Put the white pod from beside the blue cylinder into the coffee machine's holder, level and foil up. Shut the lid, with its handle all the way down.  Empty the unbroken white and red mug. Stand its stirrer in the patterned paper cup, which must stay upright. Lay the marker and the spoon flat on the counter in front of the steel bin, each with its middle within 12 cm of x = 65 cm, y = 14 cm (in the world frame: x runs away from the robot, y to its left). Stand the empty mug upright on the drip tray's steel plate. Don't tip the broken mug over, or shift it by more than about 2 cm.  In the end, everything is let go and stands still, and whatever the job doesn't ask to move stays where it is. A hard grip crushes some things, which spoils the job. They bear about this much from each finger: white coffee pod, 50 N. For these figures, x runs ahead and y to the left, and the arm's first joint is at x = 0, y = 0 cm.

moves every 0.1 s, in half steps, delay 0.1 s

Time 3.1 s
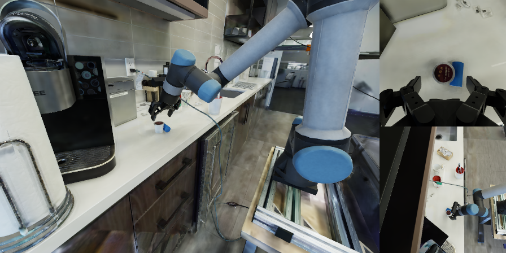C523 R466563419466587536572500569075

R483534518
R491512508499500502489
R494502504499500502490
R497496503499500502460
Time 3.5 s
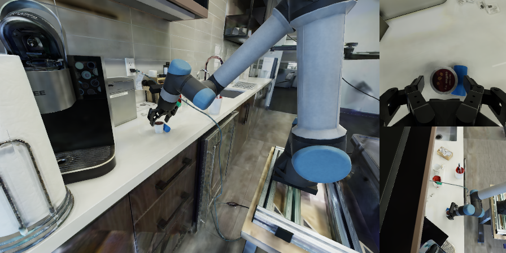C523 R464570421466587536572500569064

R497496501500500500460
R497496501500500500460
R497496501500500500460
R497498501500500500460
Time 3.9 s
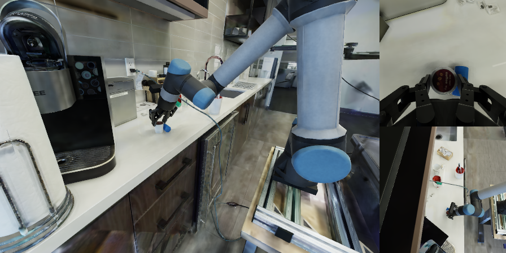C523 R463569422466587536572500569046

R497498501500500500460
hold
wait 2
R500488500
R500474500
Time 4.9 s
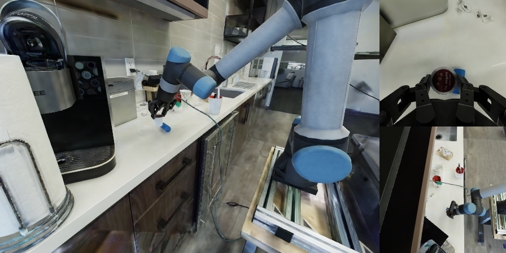C523 R463558420466587536572500569045

R483402395501502503490
R480414379
R479426368502504501490
R480424366
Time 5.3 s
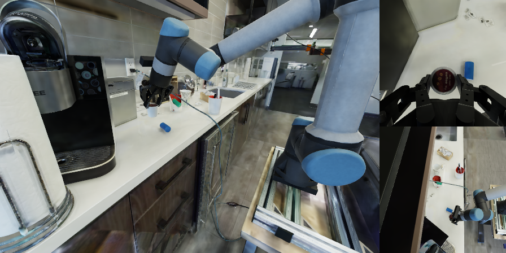C523 R460542402466587536573500568045

R482424367500504500490
R482424367
R482424367
R480426366501502503490
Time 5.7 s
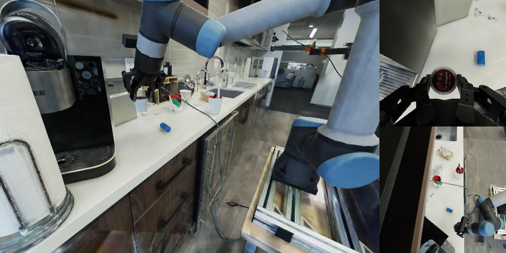C523 R457528378467587537574500567045

R478426368
R477428370500504500490
R466420378
R455418385500504500490
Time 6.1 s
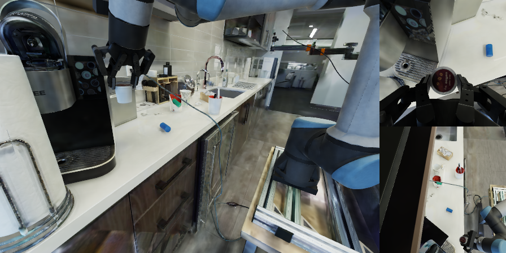C523 R452514354467587538575500566045

R434408403
R423406417
R419414445500502500490
R425426460
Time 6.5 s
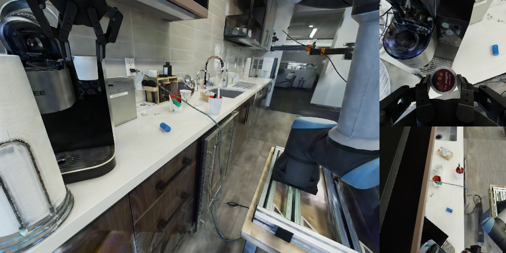C523 R441497337467587538576500565045

R446452479
R462468487
R484490497
R492496497
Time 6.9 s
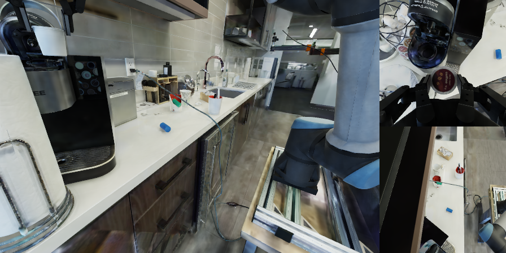C523 R431487333468587538577500564045

R498504499
hold
hold
hold
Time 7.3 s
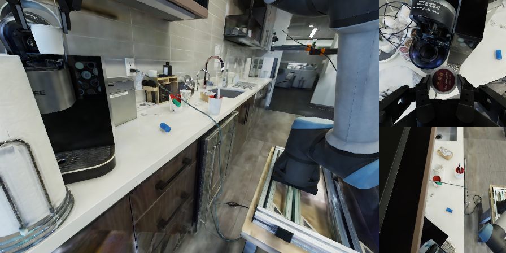C523 R431487333468587538577500564045

hold
R486504504
R471506509
R440508522
R416512530
R402514538
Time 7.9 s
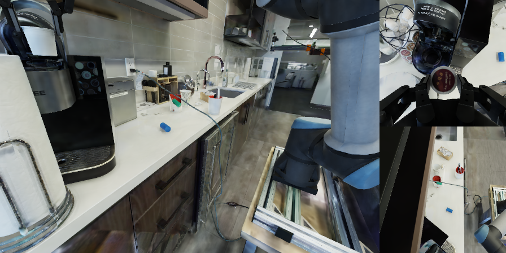C523 R424488335468586538577500564045

R405516542
R430510537
R453508533
R482514517
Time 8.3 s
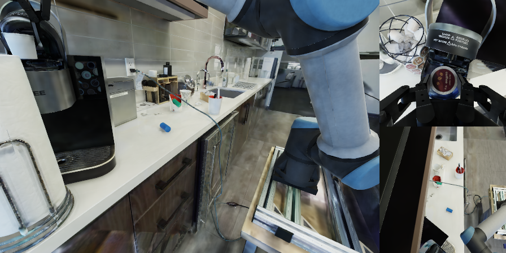C523 R408490342468586538577500564045

R493524508
R499534502
R499534502
R502534501
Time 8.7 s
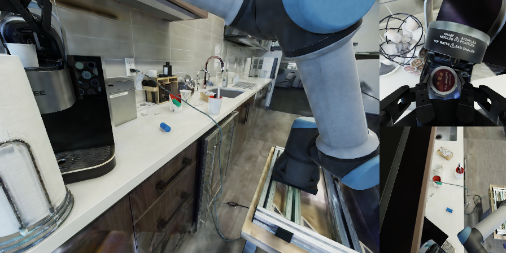C523 R406495343468587538577500564045

R502532501
R504528501
R502524501
R504510501500502500518
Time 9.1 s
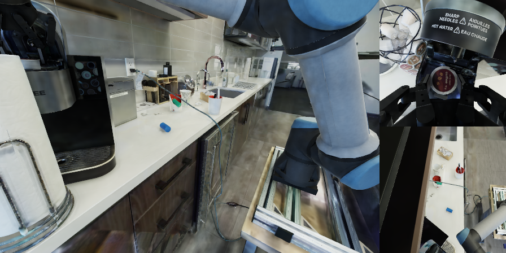C523 R406503343468587538577499564045

R502498501500502500518
R502492501500500500518
R500496500499500502512
hold
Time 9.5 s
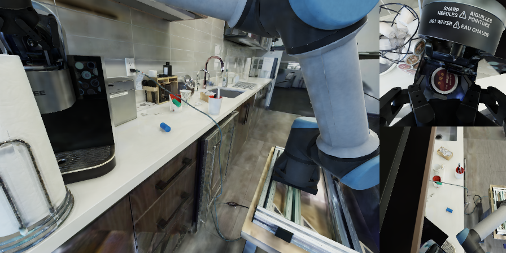C523 R407504343469587539577499564063

R502494501
R502494501
R502496501
hold
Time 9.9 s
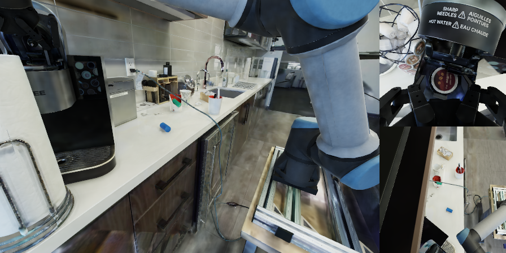C523 R407503343468587539577500564063

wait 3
R504486495
R508474488
R522446478500496500500
R533426471501494503500
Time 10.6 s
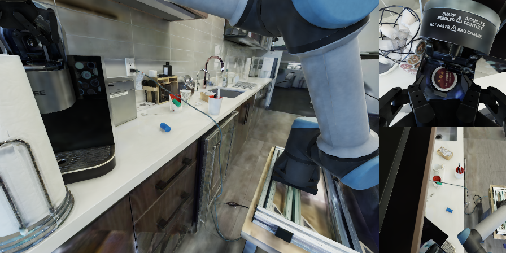C523 R408500342468587538577500564063

R556420485506476515488
R568430504508462526488
R578446531510444537474
R572456544512438540485
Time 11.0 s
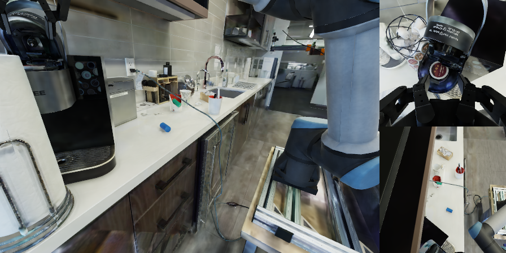C523 R418488341453581535565505576050

R554468565515434543473
R533470577515434543486
R495482600514434541473
R474486614514434541485
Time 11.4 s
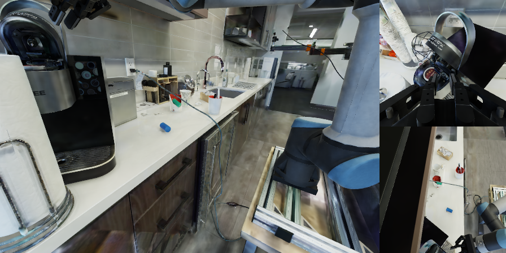C523 R426482353423562514526511596022

R447494632512440538479
R438500637512444538492
R426510623510458527493
R426514606508468520500
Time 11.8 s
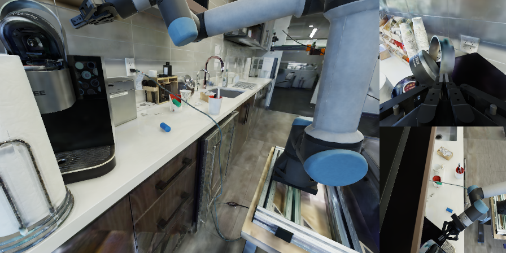C523 R417480376410541486486504599001

R416514554503482510500
R410512522502488507500
R425508489
R445508488
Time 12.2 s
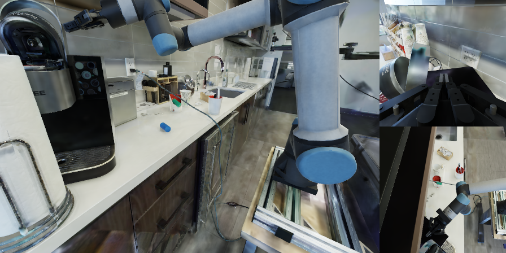C523 R403481385409534476474500597001

R472508488
R485508495
R496508501
R496508501
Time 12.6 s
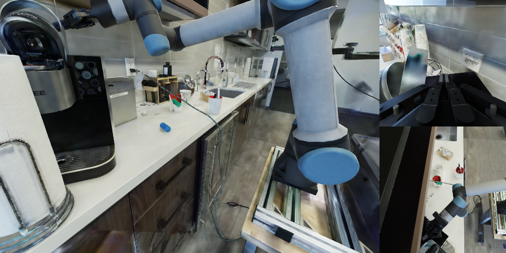C523 R398481384409534475474499596001

R496508501
R498506499
hold
hold
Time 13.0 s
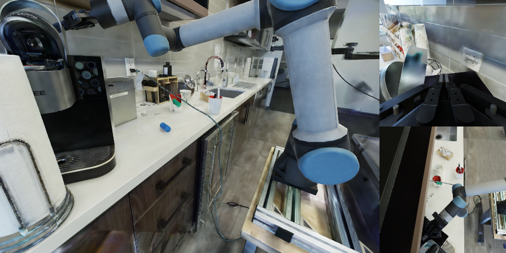C523 R398481384409534475474500596001

hold
R503494491
R506488481
R516476465
R522468453
R528466442
R530470438
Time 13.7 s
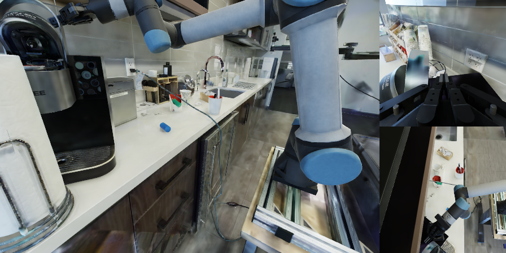C523 R400478378409535476474500597001

R535478429
R537482422
R540492419
R540498419
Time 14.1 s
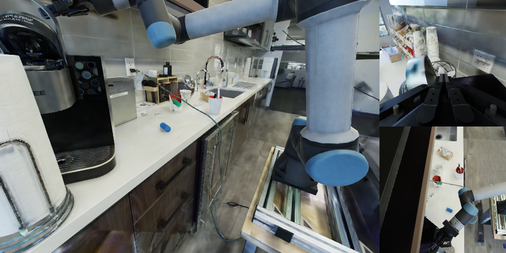C523 R406476365410535476474500597001

R540510421
R537518422
R535532429
R534538431
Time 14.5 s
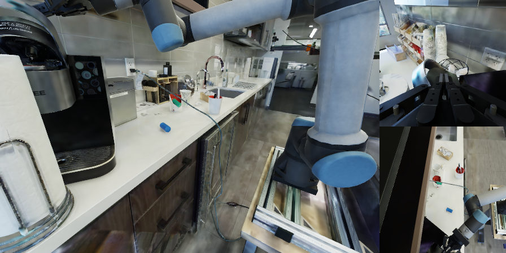C523 R412479351410535476474500597001

R527540446
R523536457
R514524477
R509518486
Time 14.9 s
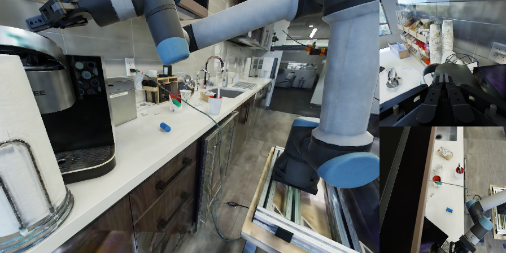C523 R416486342409535475474500597001

R504512495
R504514495
R503514497
R503516497
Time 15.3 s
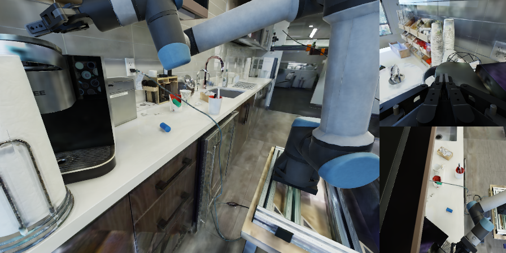C523 R417488341409534475474500596001

R503512499
R502510501
R500506500
R500506500
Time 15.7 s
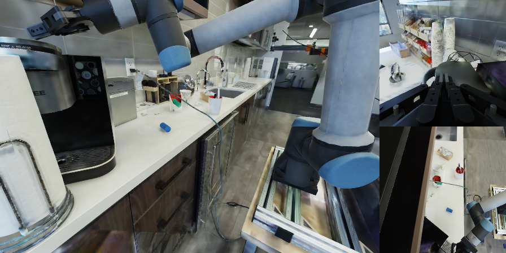C523 R417489340409534475474500596001

R499506502
R501506503
R501506503
R500506500
R509494503
R517484506
R539466522499502497499
R553454535499506497499
R567468571498514493514
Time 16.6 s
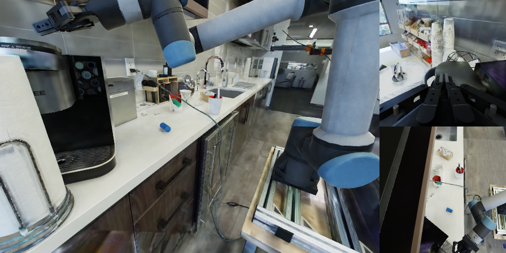C523 R421486342409535476475500597001

R567492595498522489500
R572514624497530484509
R575518633498532482500
R578520643498534482500
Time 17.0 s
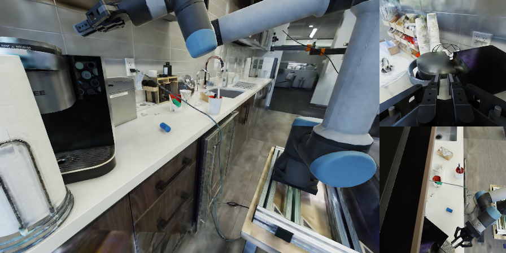C523 R433486360410542488489504599013

R579520641498532482505
R579522641498534482510
R579522641498534482510
R581522640497534484510
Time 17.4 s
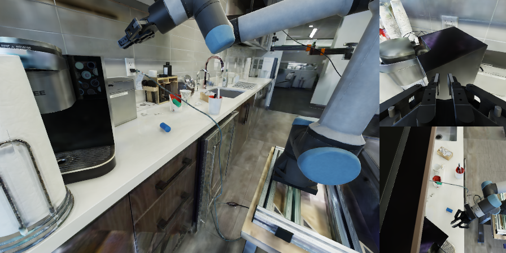C523 R447491386415553506510506599018

R582522638497532484505
R584526637497532484509
R585528635495532484500
R590530632494530487507
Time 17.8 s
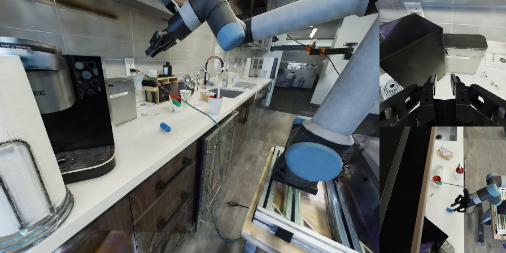C523 R462496411425562521531506595027

R591530628495528490500
R596532626495526490507
R596534622495526490500
R600536621494526494506
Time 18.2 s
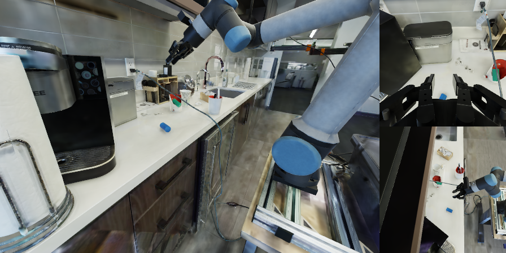C523 R478503435434569531548506587035

R602538617493526496500
R605538614492524497500
R606540610492522497500
R609542607492520499500
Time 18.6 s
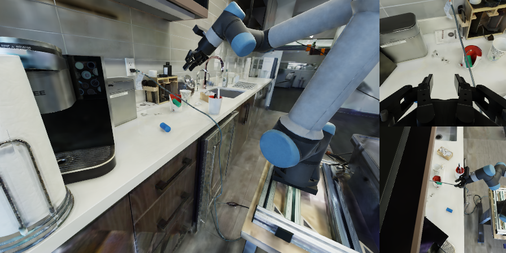C523 R497510457442573538562509578039

R610544605492520499500
R611548601491520501500
R614550600490520503500
R617552597490518505500
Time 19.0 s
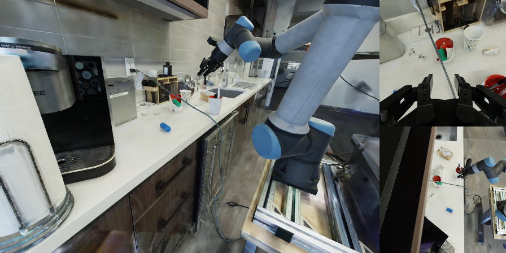C523 R517519476448575541572513569039

R618552595490516505500
R616554593490516505500
R616554593489516507500
R604548584491514508500
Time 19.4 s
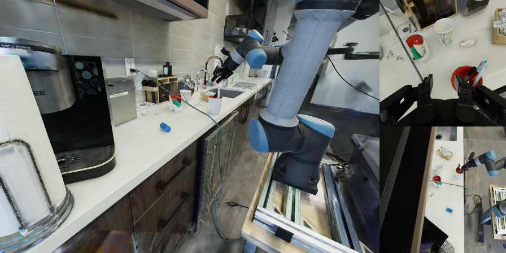C523 R538528494450576541578520559039

R595540575494512506500
R565526552497508503500
R545516536497506501500
R518504517
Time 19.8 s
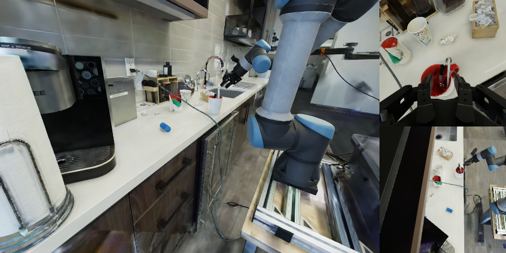C523 R554536506450576541581525553039

R508500507
hold
hold
R500496500
R500496500
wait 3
R495498509
R490498516500496500500
R478500533500492500492
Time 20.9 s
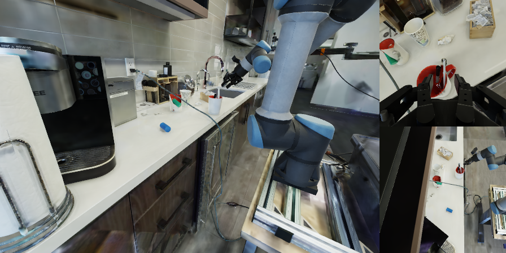C523 R555536508450576542582525552039

R471502543500488500492
R467518541500492500484
R469530529500496500491
R477532518498500499492
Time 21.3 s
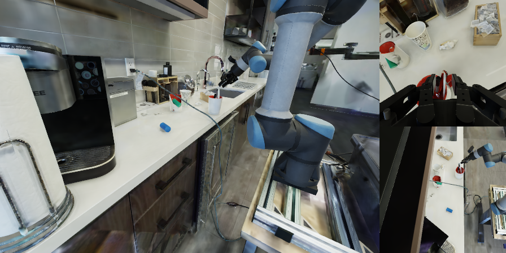C523 R550537515448576539579525557026

R483522511
R492512506500500500490
R495506502500500500490
R498504499500500500479
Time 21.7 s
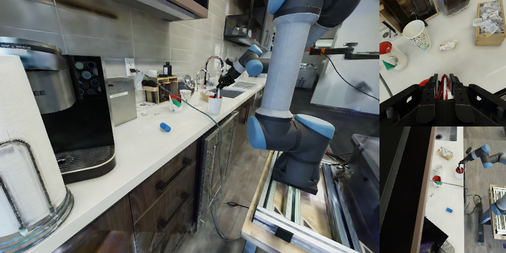C523 R547540517448576539579524557017

R500504500497500501488
R500504500497500501489
hold
hold
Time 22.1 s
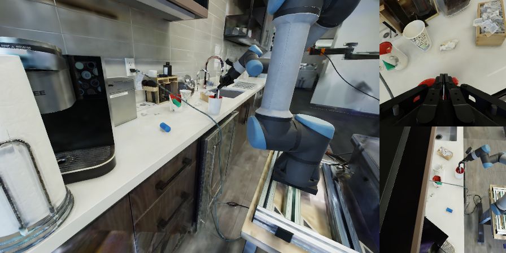C523 R547540517448576539579525556002

hold
hold
hold
hold
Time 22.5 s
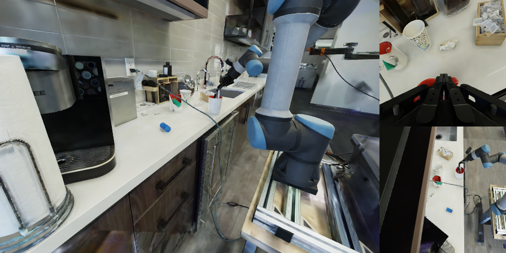C523 R547541517448576539579525556002

hold
hold
R500486500
R500472500
R500432500
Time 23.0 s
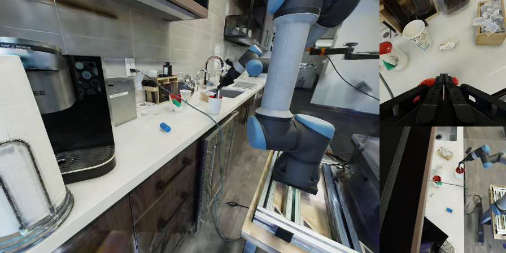C523 R547540517448576538579526556002

R500402500
R497368501
R495358502503502499498
R476378515505510498498
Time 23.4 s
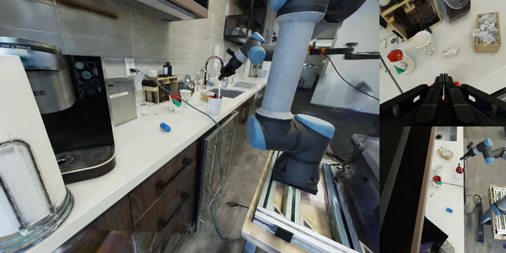C523 R547523517448576538579526556002

R457406528507518498498
R424448550511530498498
R403470566513540498498
R385492577514546496498
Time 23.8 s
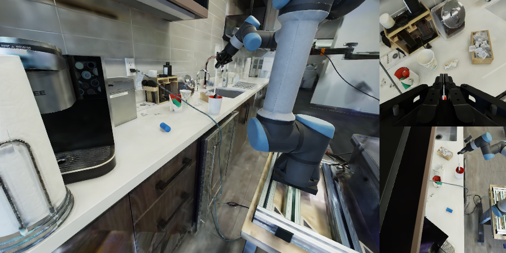C523 R538508523455575548586522546002

R384494579514548496498
R382494578514548496498
R382494578514548496498
R393496571511544498498
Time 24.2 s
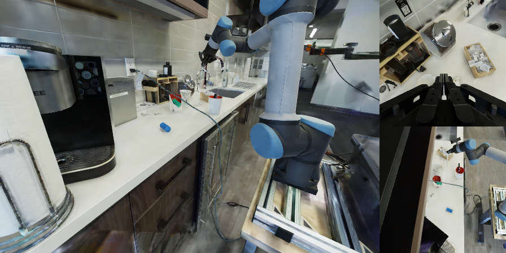C523 R517507538474571565597517519002

R406496565511540498498
R436496546507528498498
R456498529505518498498
R482498511503506499498
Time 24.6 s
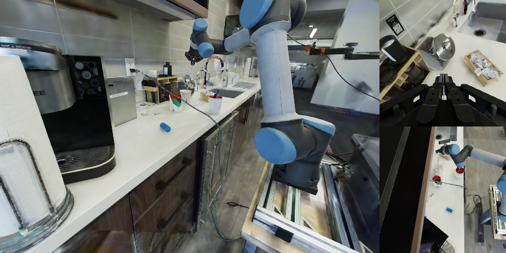C523 R501506548491567573599515498002

R490498503
hold
hold
hold
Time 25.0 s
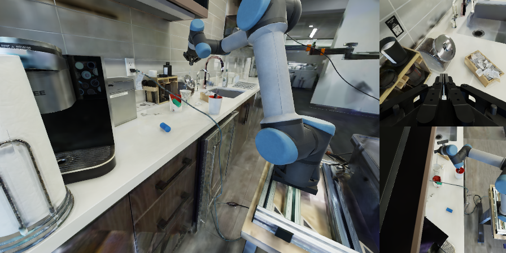C523 R499507549493567574599514496002

hold
R501512498
R499528497
R496564494497500501498
R494592492
R494608492497500503498
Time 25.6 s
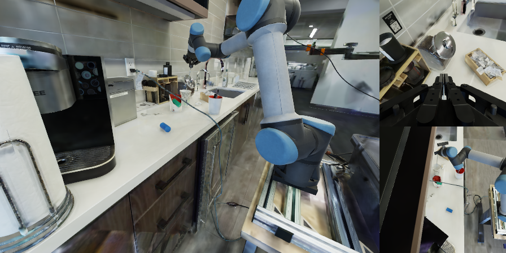C523 R499513549493567574599515496002

R494604492
R496592494497500501498
R496584494
R497566497496500501498
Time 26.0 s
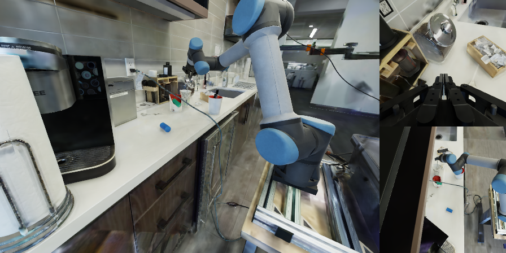C523 R498530547492568573599516496002

R497556497
R498532499497500501528
R500518500500500500528
R500506500500500500527
